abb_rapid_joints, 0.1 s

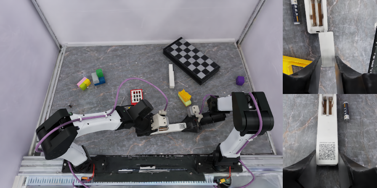R joints -1 99 33 -40 -68 -107, 180 -162 18, -10 93 -36, 99 10 0, 36. L joints -58 88 47 -19 16 24, 146 8 51, 3 -56 -83, -100 -7 2, 23. Camera -164 13 955, 49 3 -87, 0 -100 -3
T_ROB_R: MoveAbsJ [-0.7,99.2,32.9,-40.4,-67.7,-107.3], vmax, fine, tool0;
T_ROB_R: g_MoveTo 35.9;
T_ROB_L: MoveAbsJ [-58.0,87.6,47.0,-19.0,15.8,23.6], vmax, fine, tool0;
T_ROB_L: g_MoveTo 22.8;

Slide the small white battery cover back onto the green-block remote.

T_ROB_R: MoveAbsJ [-0.5,99.0,33.3,-40.5,-66.3,-106.6], vmax, fine, tool0;
T_ROB_R: g_MoveTo 9.1;
T_ROB_L: MoveAbsJ [-58.1,89.6,51.0,-15.8,16.6,22.9], vmax, fine, tool0;
T_ROB_L: g_MoveTo 17.6;
